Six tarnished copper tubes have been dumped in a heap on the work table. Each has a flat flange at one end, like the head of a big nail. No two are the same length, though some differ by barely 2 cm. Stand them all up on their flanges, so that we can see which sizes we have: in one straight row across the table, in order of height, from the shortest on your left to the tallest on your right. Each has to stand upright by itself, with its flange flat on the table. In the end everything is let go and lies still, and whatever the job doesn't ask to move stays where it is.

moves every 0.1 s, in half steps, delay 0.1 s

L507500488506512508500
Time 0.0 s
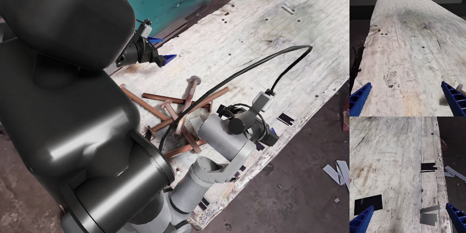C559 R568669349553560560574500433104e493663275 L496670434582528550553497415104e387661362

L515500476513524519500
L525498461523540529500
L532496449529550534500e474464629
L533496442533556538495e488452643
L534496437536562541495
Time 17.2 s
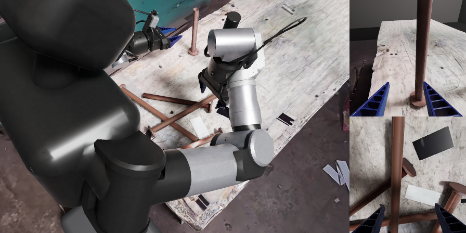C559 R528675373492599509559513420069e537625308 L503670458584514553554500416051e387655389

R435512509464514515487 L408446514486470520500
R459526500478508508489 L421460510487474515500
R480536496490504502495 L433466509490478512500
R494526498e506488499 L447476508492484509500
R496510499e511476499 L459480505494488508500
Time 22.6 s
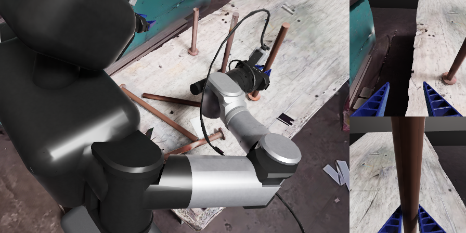C559 R582660395573526563565499424022e547616291 L477658462560538570575501434051e378650391

R500510500
R500506500
R500504500
R498504499
R498504499
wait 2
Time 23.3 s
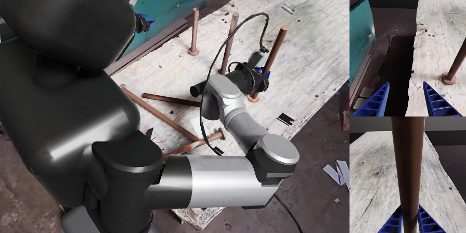C559 R582661395573526563566499424022e546617291 L477658462560538570575501434051e378650391

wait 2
R497500500500500500531
R497500500500500500531
R497498500500500500525
R498496499500500500506
R482490485
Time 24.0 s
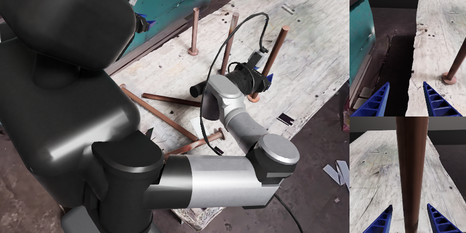C559 R582661395573526563566499425051e546617291 L477658462560538570575501434051e378650391

R467484470
R434490458501504508500
R411492447502508520500
R394504459505514541500
R392514470508522553500e479544522
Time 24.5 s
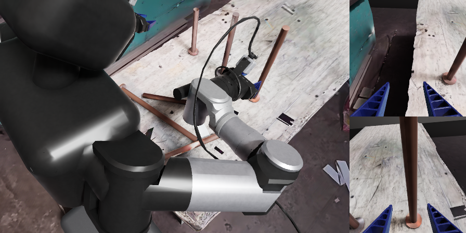C559 R567660384573535559561507421051e546618289 L477658462560538570575501434051e378650391

R389520483507526558500e470552540
R395526483506530562500
R399520487504530561500
R399522487501532561500
R398522488500534560500
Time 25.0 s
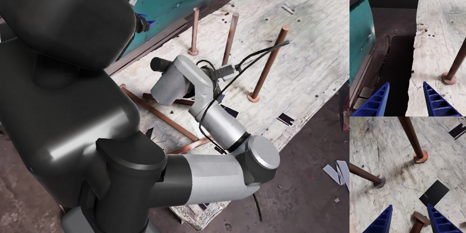C559 R538667379557570543526534410051e540628298 L477658462560538570575501434051e378650391

R401522488499534561500e501474537
R407516490497534557500
R401516494497536557500
R398520491493536559500e479520516
R398520491491536558500e479524506
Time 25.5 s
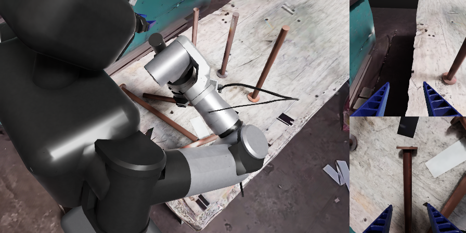C559 R510674375520594527476532408051e535630306 L477658462560538570575501434051e378650391

R406520495489534554500
R411522494489530551500
R426526498491528542500
R438530500493522533500e497514485
R459534502496514520500e510496488
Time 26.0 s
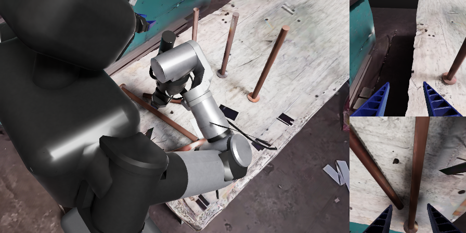C559 R486680373483597519443505418051e529638306 L477658462560538570575501434051e378650391

R483540504498506506500
R493524505
R499508502
hold
hold
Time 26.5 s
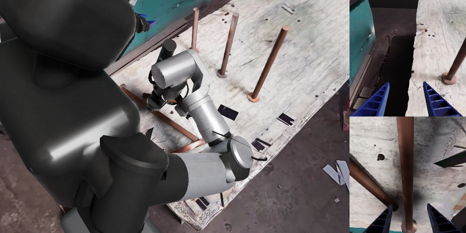C559 R482685373477596518439500421051e529639304 L477658462560538570575501434051e378650391

R498526509
R493552515
R487566510
R487564510e486514501
R489552507e490508502
R493540505
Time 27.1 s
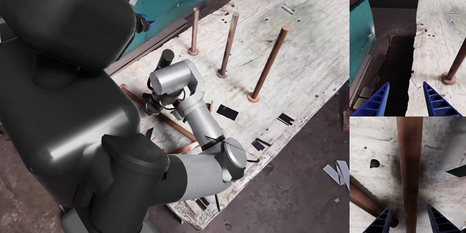C559 R479698377477596518439501421051e526642304 L477658462560538570575501434051e378650391

R496522502497500500460
R498508499497500500460
R500502500500500500463
R502500501500500500479
R502500501500500500479
